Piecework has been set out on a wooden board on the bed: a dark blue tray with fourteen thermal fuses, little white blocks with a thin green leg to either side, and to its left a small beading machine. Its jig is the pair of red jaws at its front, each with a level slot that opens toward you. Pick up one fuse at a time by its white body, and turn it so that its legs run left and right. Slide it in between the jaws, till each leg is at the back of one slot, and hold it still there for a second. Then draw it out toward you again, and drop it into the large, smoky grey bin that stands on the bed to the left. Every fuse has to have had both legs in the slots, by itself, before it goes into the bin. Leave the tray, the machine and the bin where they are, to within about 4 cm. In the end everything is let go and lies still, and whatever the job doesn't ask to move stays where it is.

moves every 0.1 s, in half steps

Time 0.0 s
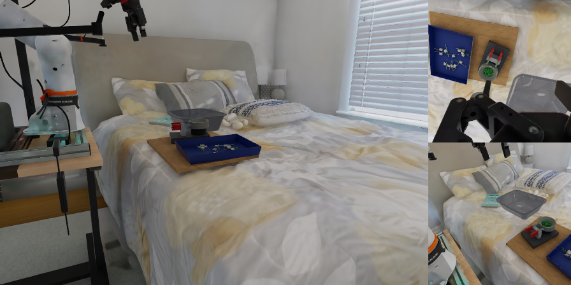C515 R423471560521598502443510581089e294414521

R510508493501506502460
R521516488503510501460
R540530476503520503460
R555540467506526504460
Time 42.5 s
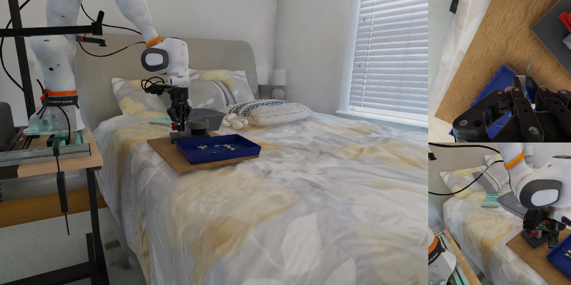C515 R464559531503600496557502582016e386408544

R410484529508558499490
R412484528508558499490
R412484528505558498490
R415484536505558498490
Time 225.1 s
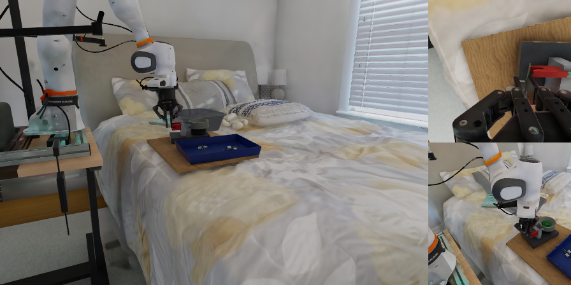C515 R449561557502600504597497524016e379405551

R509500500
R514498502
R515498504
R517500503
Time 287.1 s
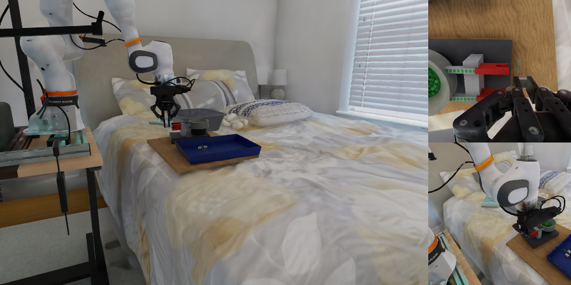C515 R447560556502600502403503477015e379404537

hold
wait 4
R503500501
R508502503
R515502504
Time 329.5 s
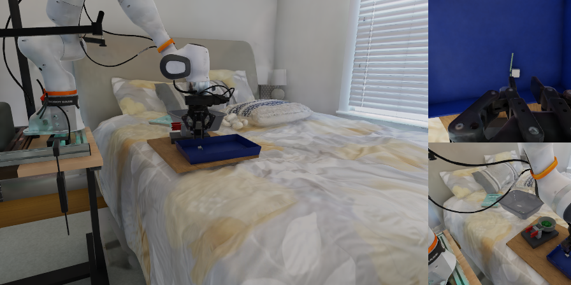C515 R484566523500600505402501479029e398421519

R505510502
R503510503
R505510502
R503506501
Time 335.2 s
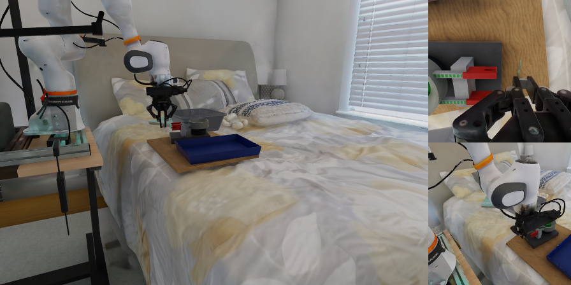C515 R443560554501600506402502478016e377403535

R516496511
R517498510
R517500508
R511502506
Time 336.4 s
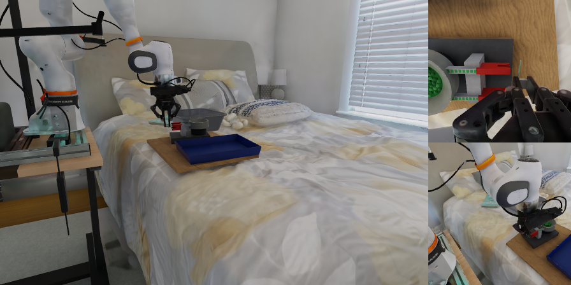C515 R447560556503600505402504478016e379404535

hold
hold
hold
hold
hold
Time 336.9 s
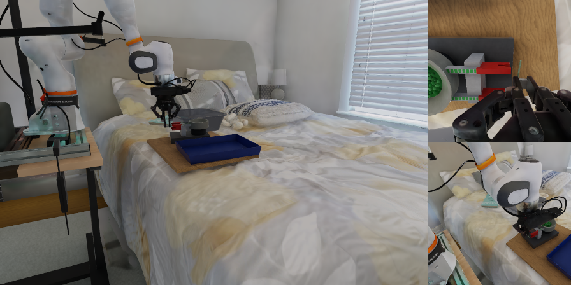C515 R447560556502600505403503478016e380404535

hold
hold
hold
hold
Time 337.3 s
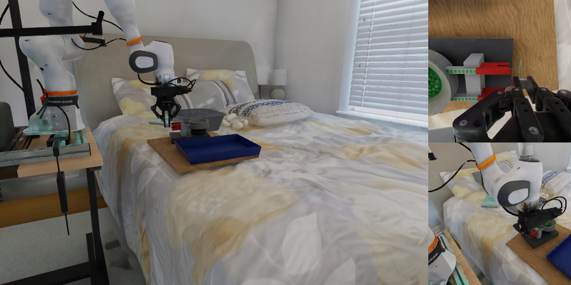C515 R447560556501600505403502478016e380405535

R504502500
R511502500
R516502502
R519502503
R520502504
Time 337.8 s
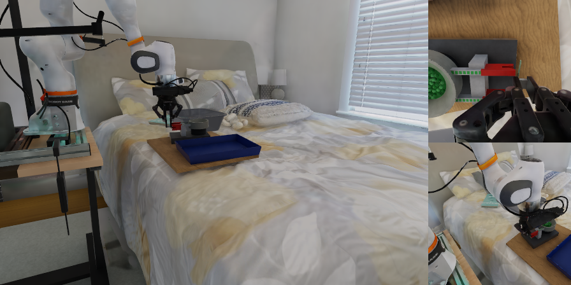C515 R449561556501600505403502478016e381405535

R520502506
R520502506
R520502506
R520500504
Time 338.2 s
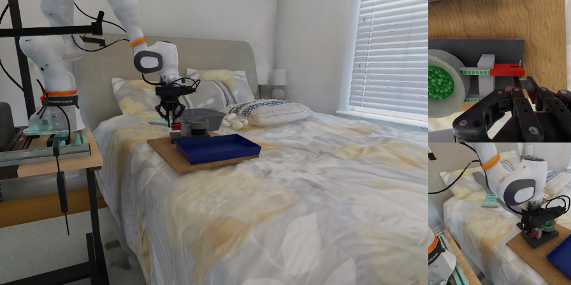C515 R452561557501600505403502478016e382406535

R517500503
R515500504
R510502502
R505502502
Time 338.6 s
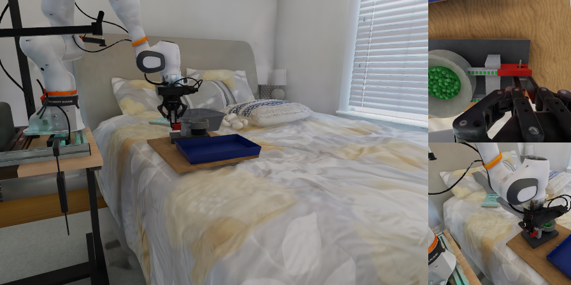C515 R454561557501600505403502478016e383406535

hold
hold
hold
hold
hold
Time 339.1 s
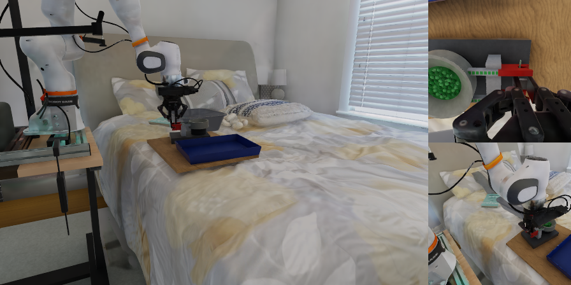C515 R454561557501600505403502478016e384407535

hold
hold
hold
hold
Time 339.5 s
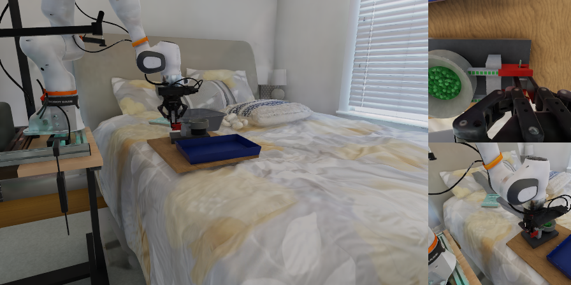C515 R454561558501600505403502478016e384407535

hold
hold
hold
hold
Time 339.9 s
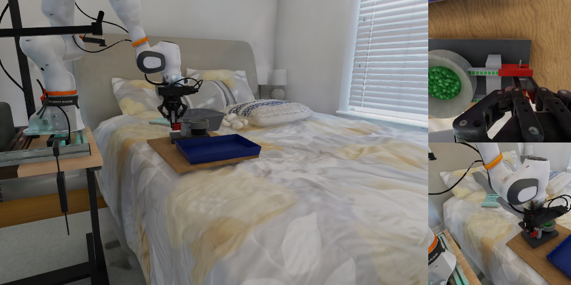C515 R454561558501600505403502478016e384407535

hold
R488500499
R476502495
R457502491
R440502487
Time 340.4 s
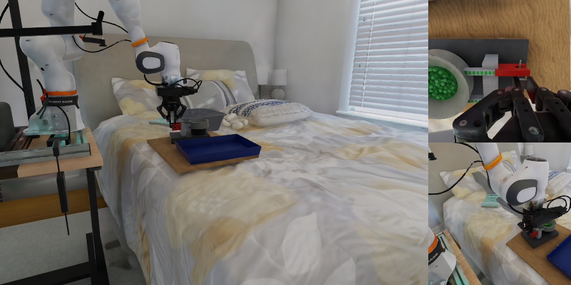C515 R452561558501600505403502478016e383406535

R418494482
R396490478
R406460485
R428428495
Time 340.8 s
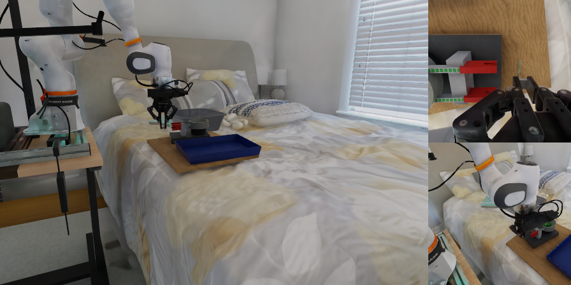C515 R441561557499600507402500479016e378404536

R462408513498498495490
R482404523493496494490
R501426541492496497490
R514452555494496496490
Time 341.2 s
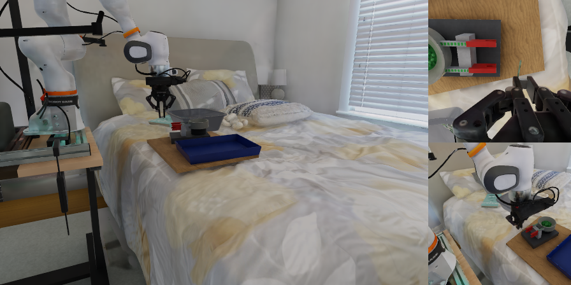C515 R441550563501600505403502477016e366399543

R523474566
R533488575498500501490
R540496579
R544500583
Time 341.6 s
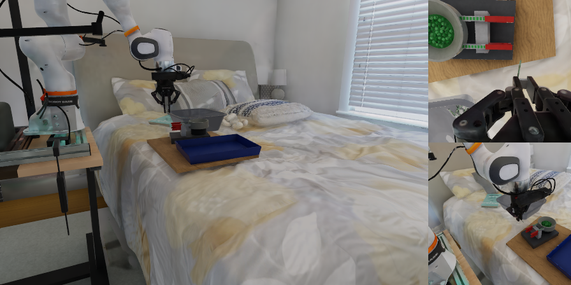C515 R445547573502600503403502477016e367399544

R546504589500502504490
R547506591
R548506588
R550506587
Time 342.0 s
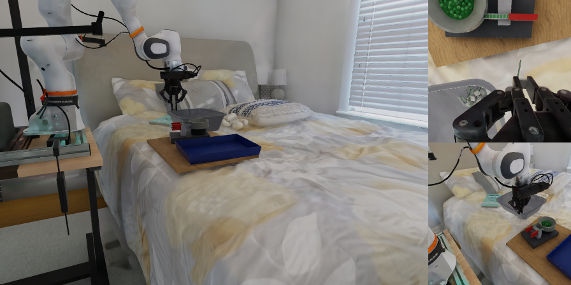C515 R452547587501600502403502477016e376402544

R551506585
R553506584499500503490
R553508584
R552510586
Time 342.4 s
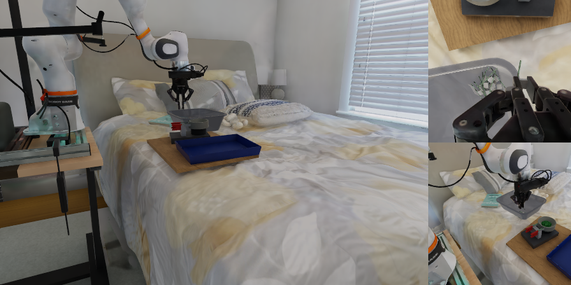C515 R458546599501600501403501477016e384407546

R552512586
R552516586499502503490
R553520584
R551522580499500503514
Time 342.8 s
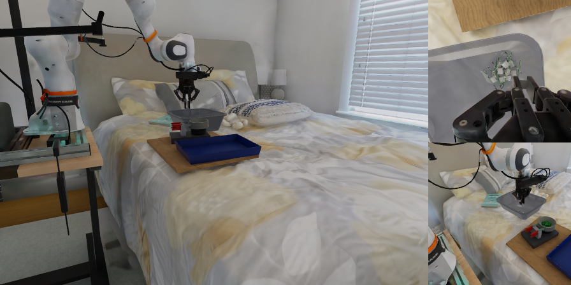C515 R465548611501600500403501477016e391412550

R549524576499500503513
R535506548499500503530
R519488522501500502520
R505460498501500502517
